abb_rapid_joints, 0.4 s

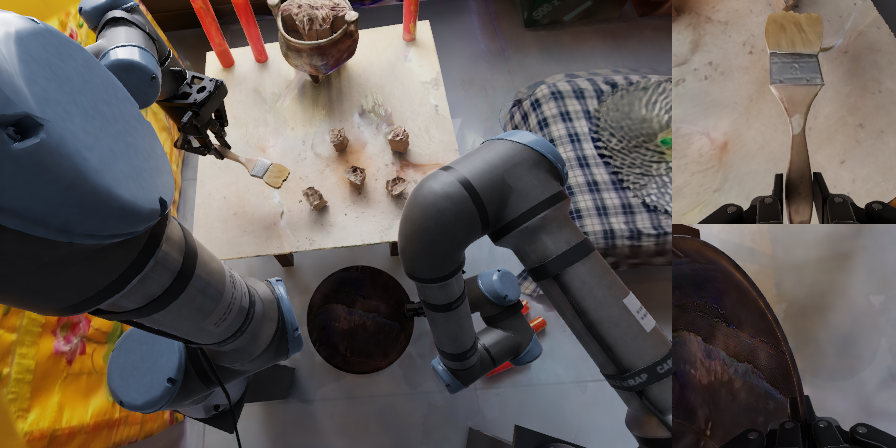R joints -43 -173 -128 47 120 32, 266 -24 -306, -19 52 -83, 27 -79 -55, 6. L joints -50 -93 -121 -67 83 138, 408 428 98, -8 -21 -97, -99 15 4, 25. Camera 65 -1 740, 35 21 -91, 30 -95 -10
T_ROB_R: MoveAbsJ [-43.3,-172.6,-127.5,46.9,119.9,31.8], vmax, fine, tool0;
T_ROB_R: g_MoveTo 5.5;
T_ROB_L: MoveAbsJ [-50.3,-92.8,-121.0,-67.3,83.3,138.2], vmax, fine, tool0;
T_ROB_L: g_MoveTo 25.2;

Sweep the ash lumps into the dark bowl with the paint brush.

T_ROB_R: MoveAbsJ [-29.4,-154.8,-147.5,61.9,108.1,61.8], vmax, fine, tool0;
T_ROB_R: g_MoveTo 0.2;
T_ROB_L: MoveAbsJ [-52.3,-78.2,-134.1,-60.5,83.4,102.6], vmax, fine, tool0;
T_ROB_L: g_MoveTo 0.1;
